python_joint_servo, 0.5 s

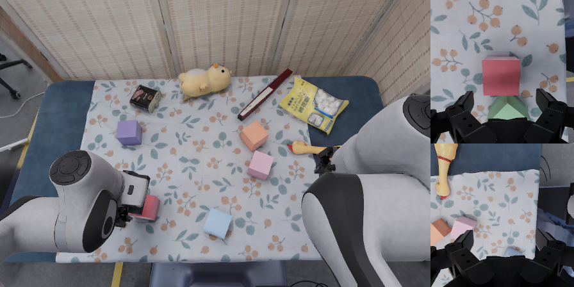R joints 0 -40 0 -153 -1 113 45, 333 -254 309, 0 -1 -100, -100 0 0, 85. L joints -3 -17 0 -165 0 148 50, 348 233 136, 0 0 -100, -99 14 0, 85. Camera 208 -21 863, 41 1 -91, -1 -100 -2
right.servo_j([0.001, -0.693, -0.006, -2.677, -0.017, 1.977, 0.785])
right.gripper.move(0.085)
left.servo_j([-0.044, -0.291, -0.003, -2.880, -0.001, 2.590, 0.878])
left.gripper.move(0.085)

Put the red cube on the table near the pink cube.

left.servo_j([-0.052, -0.197, -0.006, -2.876, -0.002, 2.679, 0.890])
